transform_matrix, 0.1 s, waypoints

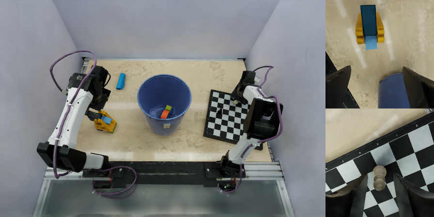R 396 -437 58, 42 -35 -83, -63 -78 1, 44. L 237 294 233, 20 35 -92, 96 -27 10, 84. Camera -157 16 958, 48 -1 -88, 0 -100 1
right matrix: 0.651 -0.629 0.425 0.396 -0.520 -0.777 -0.354 -0.437 0.553 0.010 -0.833 0.058; gripper: 0.044
left matrix: 0.213 0.957 0.197 0.237 0.896 -0.272 0.352 0.294 0.390 0.101 -0.915 0.233; gripper: 0.084

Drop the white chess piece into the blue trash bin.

right matrix: 0.645 -0.638 0.421 0.396 -0.530 -0.770 -0.355 -0.437 0.550 0.007 -0.835 0.058; gripper: 0.043
left matrix: 0.227 0.965 0.132 0.230 0.881 -0.261 0.395 0.301 0.416 0.027 -0.909 0.226
